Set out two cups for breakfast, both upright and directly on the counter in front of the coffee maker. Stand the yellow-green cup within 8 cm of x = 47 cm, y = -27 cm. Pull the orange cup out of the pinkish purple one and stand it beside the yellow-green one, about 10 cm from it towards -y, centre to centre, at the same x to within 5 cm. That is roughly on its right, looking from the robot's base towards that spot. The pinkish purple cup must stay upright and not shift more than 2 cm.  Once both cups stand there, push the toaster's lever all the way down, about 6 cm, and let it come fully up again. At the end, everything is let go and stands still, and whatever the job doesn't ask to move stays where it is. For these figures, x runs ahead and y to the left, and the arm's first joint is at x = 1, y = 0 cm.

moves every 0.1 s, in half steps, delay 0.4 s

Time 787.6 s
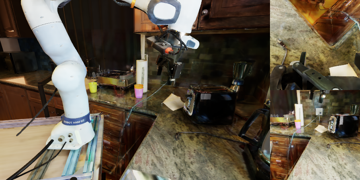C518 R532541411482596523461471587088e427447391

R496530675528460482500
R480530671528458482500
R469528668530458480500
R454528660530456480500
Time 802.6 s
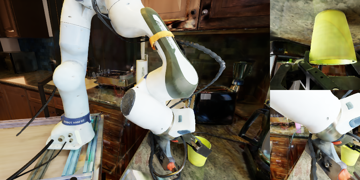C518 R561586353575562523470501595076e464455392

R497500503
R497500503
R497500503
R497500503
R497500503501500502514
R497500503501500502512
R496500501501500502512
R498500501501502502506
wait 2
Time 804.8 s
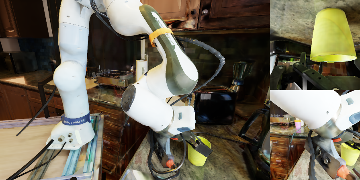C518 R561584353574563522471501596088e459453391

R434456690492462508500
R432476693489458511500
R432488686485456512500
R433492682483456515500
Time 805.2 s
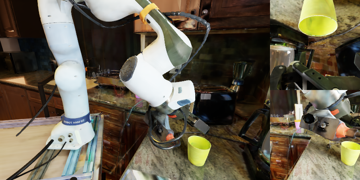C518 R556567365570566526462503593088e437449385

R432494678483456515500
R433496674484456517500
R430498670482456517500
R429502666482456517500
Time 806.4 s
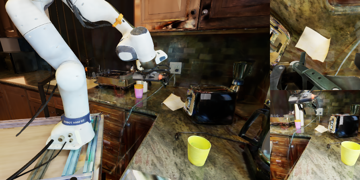C518 R532558444534584543414508551088e413449391

R437522671487474522500
R437530673491482519500
R439536672492490517500
R449558663493494514500
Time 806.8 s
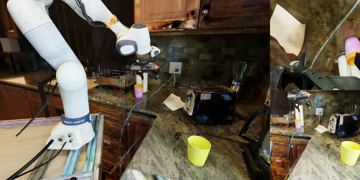C518 R521555472520588542405506532088e415449396

R461576654495498512500
R478590618495498512500
R493598587495498512500
R503580551495498512500
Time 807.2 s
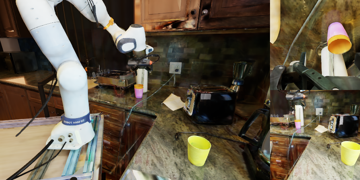C518 R511554497514590541403504525088e422448402

R503560528496500509500
R502540516496500509500
R496528509496500507500
R493524504496498507500
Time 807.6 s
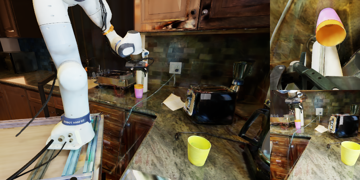C518 R508563511513590541403503525088e432448409

R492526502496498507500
R494526502496498507500
R496520501495498505500
R500512500
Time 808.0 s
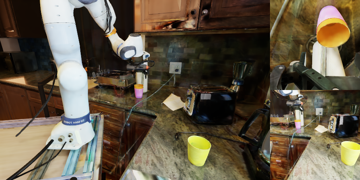C518 R509565513513590541403502525088e437449412

hold
hold
R497496497
R497496497
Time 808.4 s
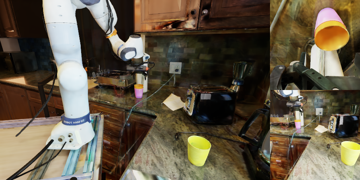C518 R509568514511591539403501525088e439449413

R497496497
R497496497
R499496496
R499496496
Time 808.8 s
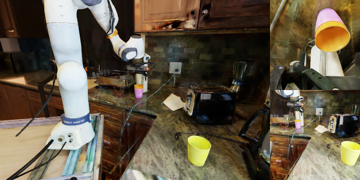C518 R509569514510592539403500524088e440449413

R499496496
R499496496
R499498496
R499500496
R499502496
R499502496
R499502496
R493514504
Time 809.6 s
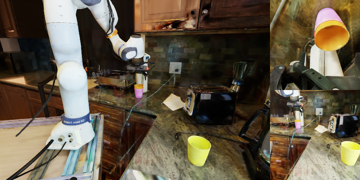C518 R509568514510592539403500524088e439449413

R489526511
R489540513
R494552516
R500556516
R505556517
R505550517
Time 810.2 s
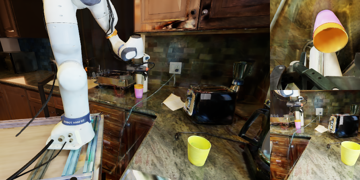C518 R507570513509592538403500524088e440449414

R505546517
R503542518
R503540518
R503530518
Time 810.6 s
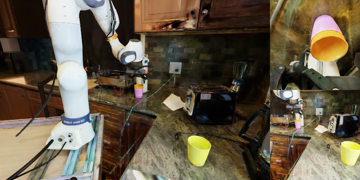C518 R506576513509592537403499525088e443450416

R504522515
R506514515503498497500
R506510515503498495500
R506510515505498495500
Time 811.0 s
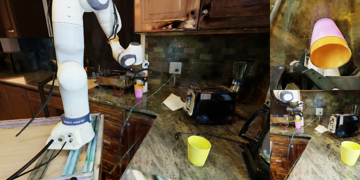C518 R506580513509592537403499526088e447451417

R506510515505498495500
R503510512
R502508508
R502504506
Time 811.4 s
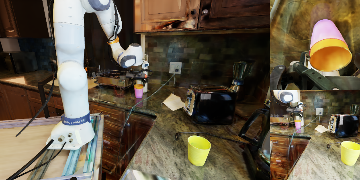C518 R506581514509592538403499526088e448452418

R501500504
R501496504
R501496504
R501496502
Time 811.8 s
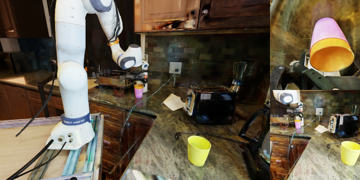C518 R507583515510592539403501525088e449452419

hold
hold
hold
R499498498499500502460
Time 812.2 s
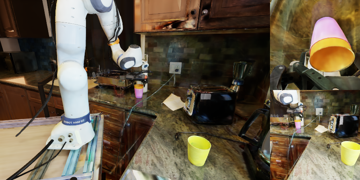C518 R507582515510591539403500525088e450453419

R499498498499500502460
R499498498499500502460
R499500498499500502460
R497490497499500502460
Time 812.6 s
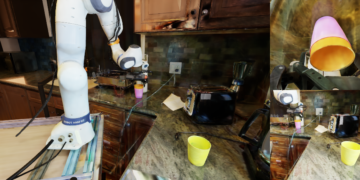C518 R507582515510591540403500525085e450453419

R497480497499498502460
R496470495498500501460
R496460495
R495454491
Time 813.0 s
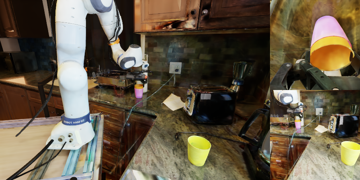C518 R507582516510591540403500525074e449452419

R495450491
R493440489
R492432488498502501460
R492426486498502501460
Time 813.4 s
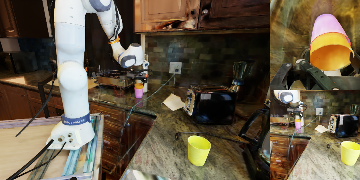C518 R507579516509591540403499524074e447452418

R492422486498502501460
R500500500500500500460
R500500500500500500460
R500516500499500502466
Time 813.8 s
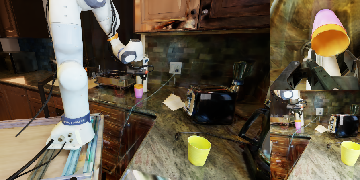C518 R507571516509591540403499523049e442450415

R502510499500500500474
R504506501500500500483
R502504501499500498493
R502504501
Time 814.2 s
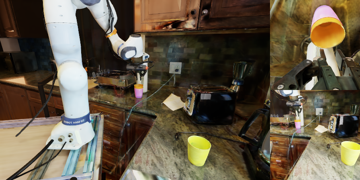C518 R506567516508591540403499522017e439449413

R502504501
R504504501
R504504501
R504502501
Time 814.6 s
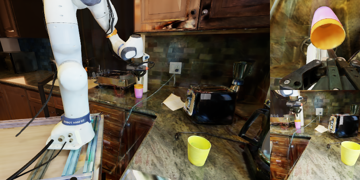C518 R506568516508591540403499522000e439449413

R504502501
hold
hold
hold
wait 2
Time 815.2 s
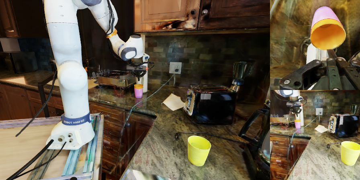C518 R507568516509591540402500522000e440449414

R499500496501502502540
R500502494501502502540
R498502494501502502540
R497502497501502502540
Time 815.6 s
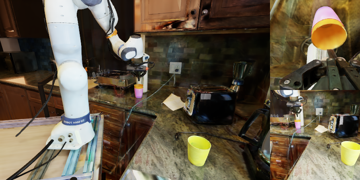C518 R507568516509591539402500522000e440449414

R495502497501500502540
R495502497501500502540
R495500497501500502540
R495500497501500502540
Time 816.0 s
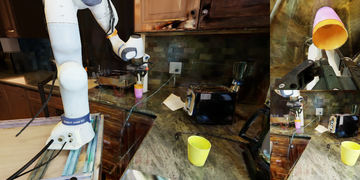C518 R508568515509591539403500523029e440449414

R495500497502500499534
R495500497502500499525
R497500497500500500517
R499500496499498498508
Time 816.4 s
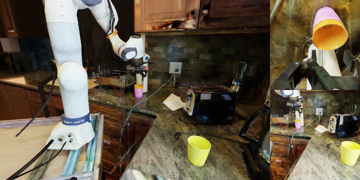C518 R507568515509591539403500523059e440449414

hold
hold
hold
hold
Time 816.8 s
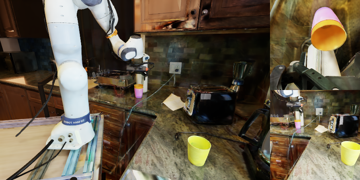C518 R507569515508591540403499523088e440449414

hold
hold
hold
R501512502
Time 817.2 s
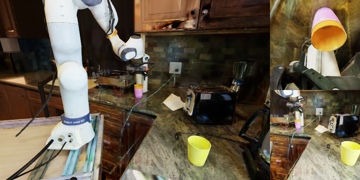C518 R507569515509591540403499522088e440449414

R499526504
R499542504
R498556509
R499558511
R499554513
R500548515
R500542515
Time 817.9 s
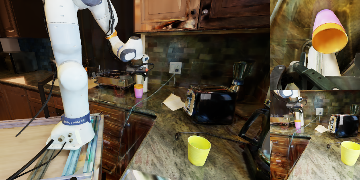C518 R507572514510591539403501523088e441450414

R500538515
R500536515
R500528515
R498520515
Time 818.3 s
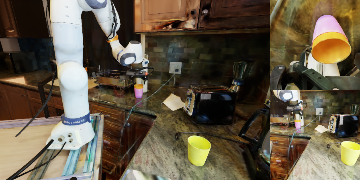C518 R507578514510592539403501523088e445451417

R498514515
R498510515
R498508515
R500508515
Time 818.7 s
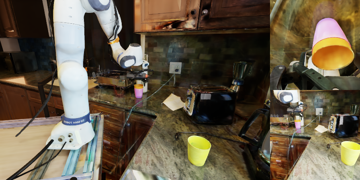C518 R507581514510592539403501523088e448452418

R500508515
R501506512
R503504510
R504502505
hold
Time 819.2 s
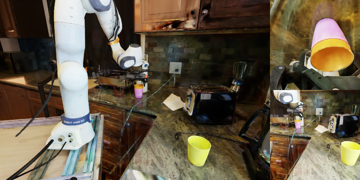C518 R507582515510592539403501523088e449452419

hold
hold
hold
hold
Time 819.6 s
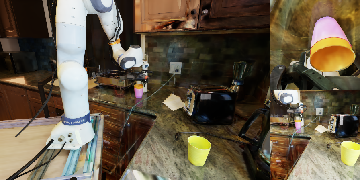C518 R507583516509591540403500522088e450453420

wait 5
R499498496500500500460
R499496496500500500460
R499496496500500500460
R499496496500500500460
R497488497500500500460
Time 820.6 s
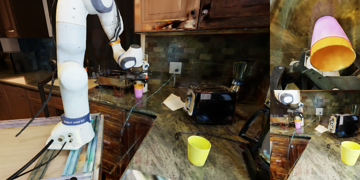C518 R507583516509591540403500522085e450453420

R496476495500500500460
R495468495500500500460
R492462494
R489460491
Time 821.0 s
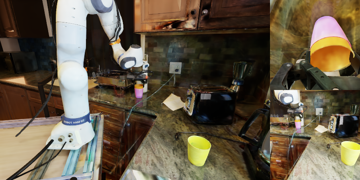C518 R507583516509591540403500523073e450453419

R489458489
R488448487
R488440485497502505490
R488430485497504505490
